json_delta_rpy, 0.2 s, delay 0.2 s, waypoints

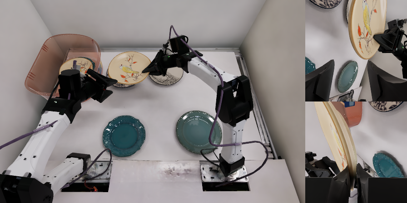R 416 46 210, 22 84 -49, -16 -47 -87, 7. L 311 191 238, 77 -37 -52, 34 -46 82, 56. Camera -109 11 854, 49 0 -87, 0 -100 0

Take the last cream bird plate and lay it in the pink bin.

{"right": {"position": {"x": 0.6, "y": -1.6, "z": 0.6}, "rotation": {"roll": -0.5, "pitch": -0.4, "yaw": -0.4}, "grip": 0.00}, "left": {"position": {"x": 2.5, "y": -0.6, "z": 8.0}, "rotation": {"roll": -1.0, "pitch": -1.7, "yaw": 0.7}, "grip": 0.65}}
